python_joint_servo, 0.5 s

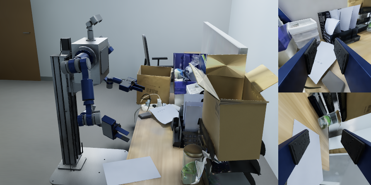R joints -79 61 -11 -106 -62 116 44, 297 -386 142, 90 -39 -21, 3 -42 91, 58. L joints -41 -71 130 -128 108 24 -84, 336 207 241, 93 -33 -17, -36 -92 -16, 31. Camera 520 -1775 940, -10 93 -34, 99 10 0
right.servo_j([-1.373, 1.062, -0.184, -1.850, -1.089, 2.020, 0.774])
right.gripper.move(0.058)
left.servo_j([-0.715, -1.240, 2.272, -2.242, 1.887, 0.411, -1.463])
left.gripper.move(0.031)

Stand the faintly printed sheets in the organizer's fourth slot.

right.servo_j([-1.580, 1.070, -0.252, -1.608, -1.219, 2.107, 0.783])
right.gripper.move(0.060)
left.servo_j([-0.716, -1.246, 2.278, -2.234, 1.908, 0.417, -1.472])
left.gripper.move(0.029)
